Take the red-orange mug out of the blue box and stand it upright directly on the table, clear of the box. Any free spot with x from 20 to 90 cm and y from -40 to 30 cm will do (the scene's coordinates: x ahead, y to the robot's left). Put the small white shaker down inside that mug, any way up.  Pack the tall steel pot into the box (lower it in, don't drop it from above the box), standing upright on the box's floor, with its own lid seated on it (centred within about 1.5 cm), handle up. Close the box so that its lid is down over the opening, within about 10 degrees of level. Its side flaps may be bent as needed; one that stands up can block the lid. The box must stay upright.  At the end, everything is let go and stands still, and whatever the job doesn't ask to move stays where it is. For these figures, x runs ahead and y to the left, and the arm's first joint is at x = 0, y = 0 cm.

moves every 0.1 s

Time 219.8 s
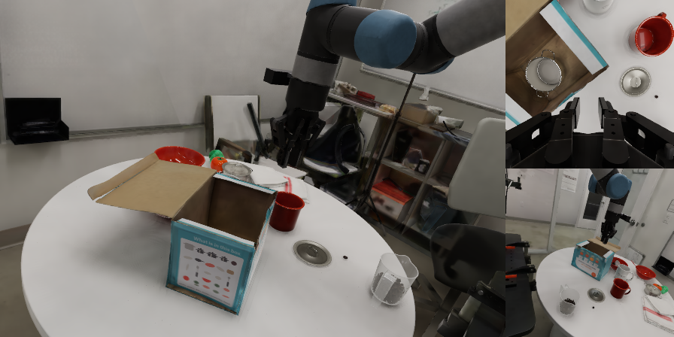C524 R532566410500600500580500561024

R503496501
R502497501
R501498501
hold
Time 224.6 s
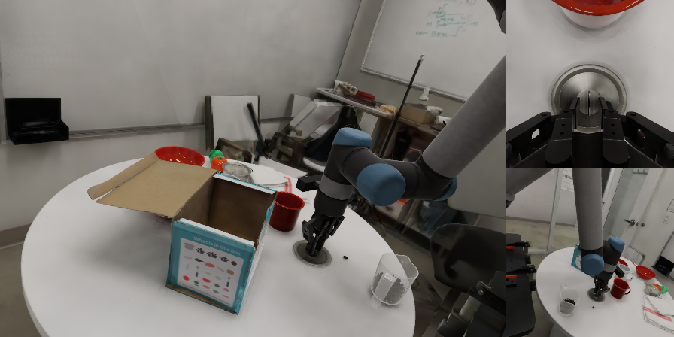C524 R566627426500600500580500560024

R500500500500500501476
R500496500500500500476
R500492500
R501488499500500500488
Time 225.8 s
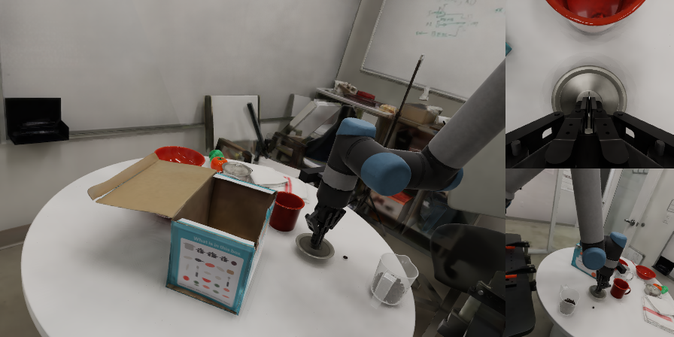C524 R566621426500600500580500560003

hold
hold
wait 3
R497492501
R489467502500502500497
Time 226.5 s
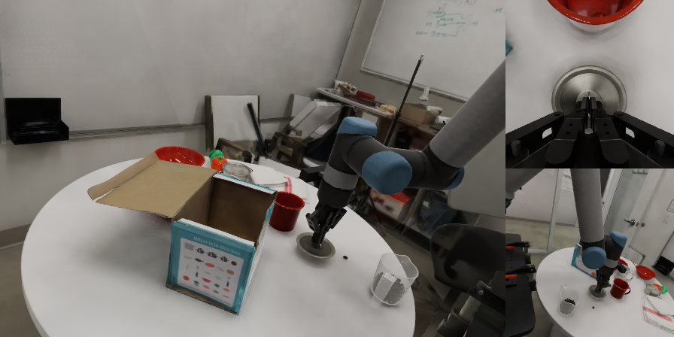C524 R566620426500600500580500560003

R479433500500503500497
R470399495500504500497
R465377488500505500497
R472399488500504500497
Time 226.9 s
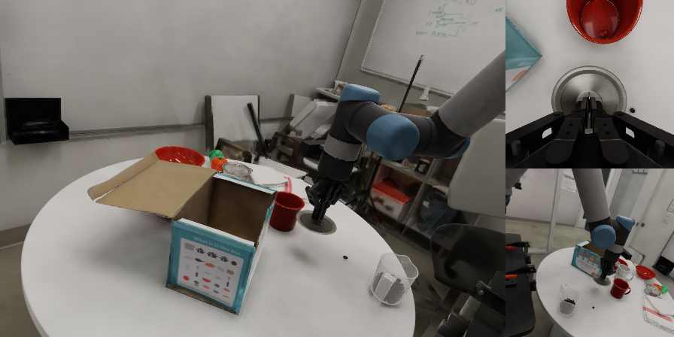C524 R561603426500600500581500558003

R475402483500504500497
R481422483500503500497
R486445487
R491464491
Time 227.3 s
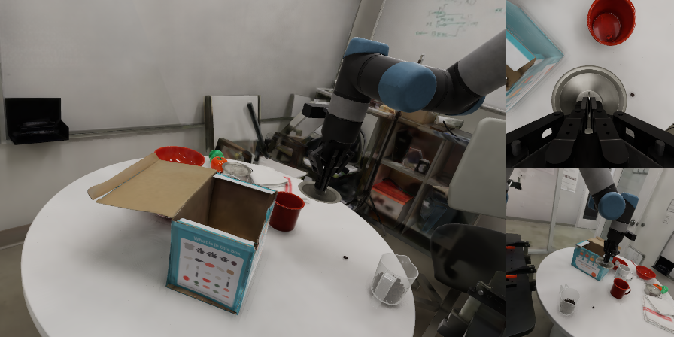C524 R556582422500600500583500556003

R494480495
R496490498
R497495500
R498497500
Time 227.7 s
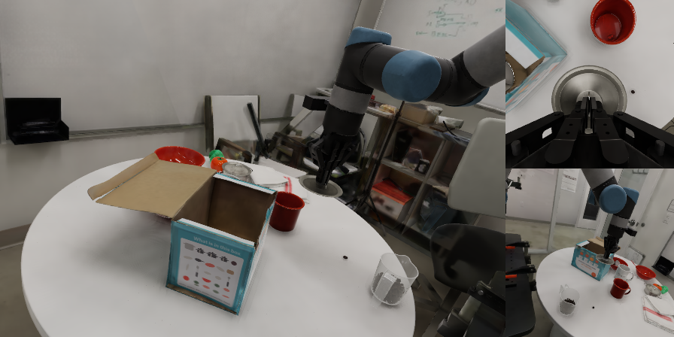C524 R555577421500600499583500555003

R498498501
hold
hold
hold
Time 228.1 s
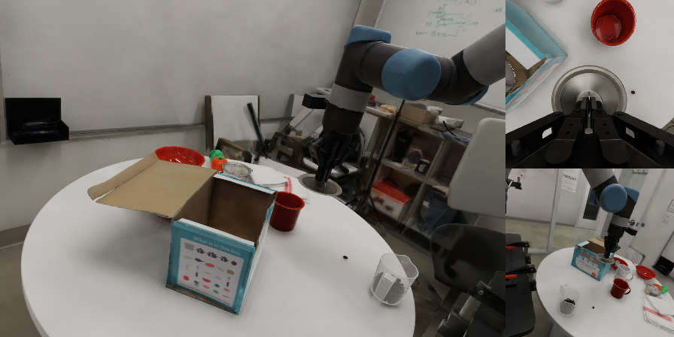C524 R554576421500600500583500555003

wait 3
R490502497
R463504488500502500497
R427508475500503500497
R392512457500505500497
R406511461500504500497
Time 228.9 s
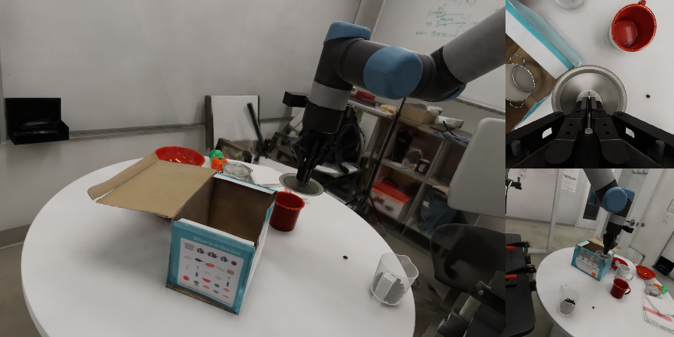C524 R543577418500600500584500554003

R394514448500504500497
R398514442499504500497
R411513446499504500497
R436511458
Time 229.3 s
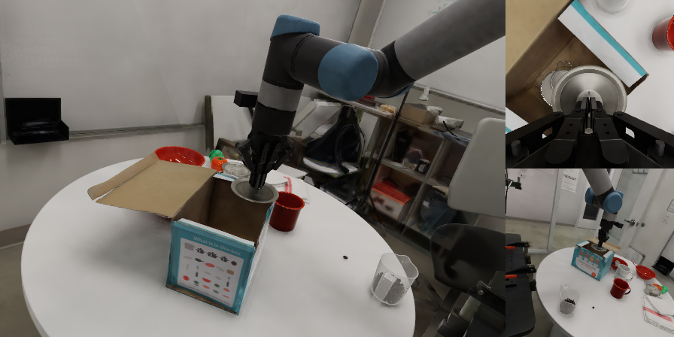C524 R516580404499600500586500551003

R460508472
R479506484
R490504492
R496503496
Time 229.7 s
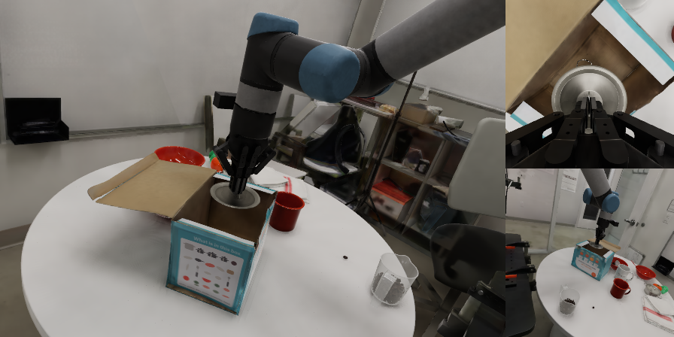C524 R508581399499600500587500549003

R499502498
hold
hold
R502500501
R502500501
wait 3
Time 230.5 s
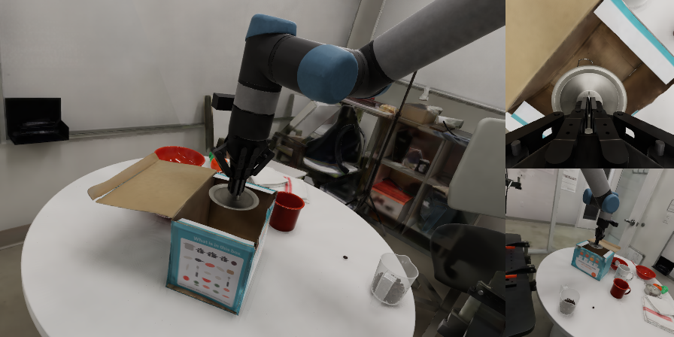C524 R508582398500600499587501549003

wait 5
R499505500
R499510499
R498516499
R498521498
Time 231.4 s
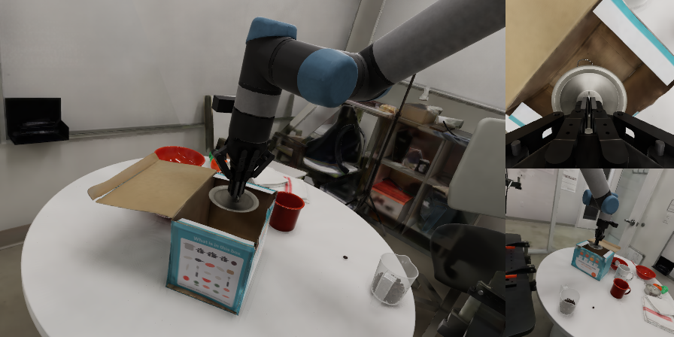C524 R508583398499600500587501549003

R498524497
R498526496
R499526495
R499526494
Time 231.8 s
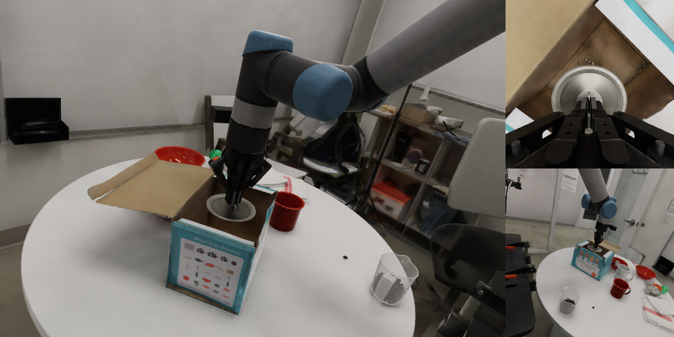C524 R508588398499600500587501549003

R498526493
R498526492
R498526491
R498526491
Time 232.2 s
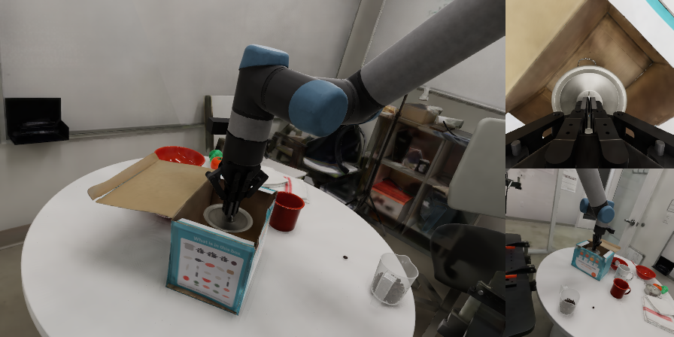C524 R508594397499600500587501549003

R498526490
R497526490
R497526490
R498526491
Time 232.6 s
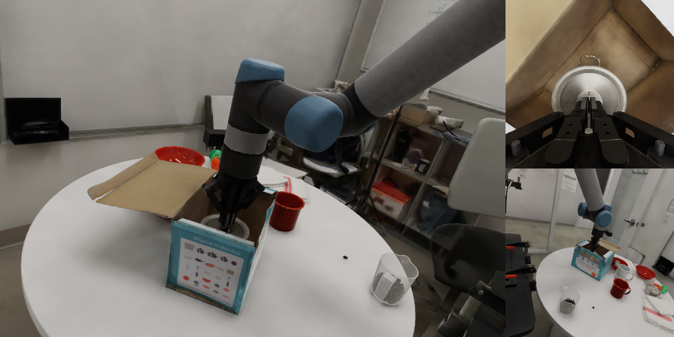C524 R507599395499600500587501549003

R498527493
R499527495
R499525496
R500523497
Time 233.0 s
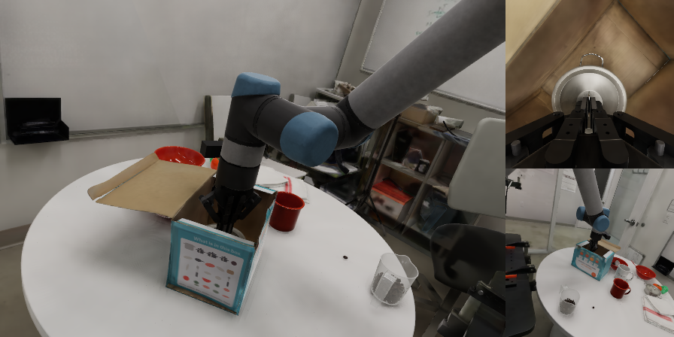C524 R507605394499600500587501549003

R500518497
R500514497
R500509498
R500507498
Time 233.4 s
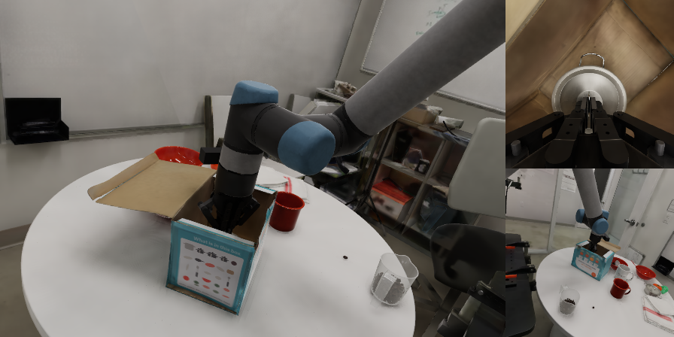C524 R507608394499600500587501549003

R500505498
R500504498
R500503498500500499514
R500503499500500499513
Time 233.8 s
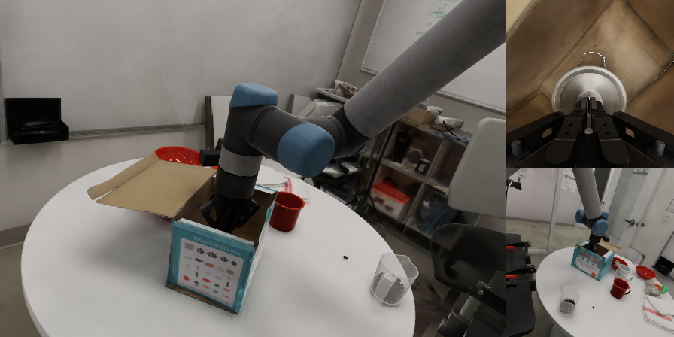C524 R507609393500600500587501549003

R500496499500500499513
R500489500500500500513
R500482501500500500505
R500477502
